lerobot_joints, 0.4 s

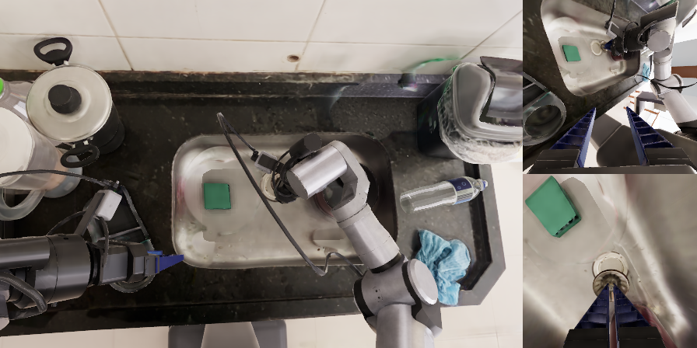R joints -54 -32 33 -70 -52 87 -118, 456 -166 68, 8 16 -98, 87 -49 -1, 9. L joints -33 62 1 -129 105 84 36, 288 95 350, 9 -70 -70, -11 -71 70, 59. Camera 306 2 1004, 18 -11 -98, -4 -99 11
{"right_j1.pos": -54.0, "right_j2.pos": -31.6, "right_j3.pos": 33.5, "right_j4.pos": -70.4, "right_j5.pos": -51.5, "right_j6.pos": 86.8, "right_j7.pos": -118.0, "right_grip.pos": 9, "left_j1.pos": -32.9, "left_j2.pos": 62.1, "left_j3.pos": 1.0, "left_j4.pos": -128.9, "left_j5.pos": 105.3, "left_j6.pos": 84.4, "left_j7.pos": 35.7, "left_grip.pos": 57}

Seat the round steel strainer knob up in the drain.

{"right_j1.pos": -55.0, "right_j2.pos": -25.6, "right_j3.pos": 35.9, "right_j4.pos": -56.5, "right_j5.pos": -48.7, "right_j6.pos": 77.8, "right_j7.pos": -122.2, "right_grip.pos": 0, "left_j1.pos": -32.9, "left_j2.pos": 62.1, "left_j3.pos": 1.0, "left_j4.pos": -128.9, "left_j5.pos": 105.3, "left_j6.pos": 84.4, "left_j7.pos": 35.7, "left_grip.pos": 54}
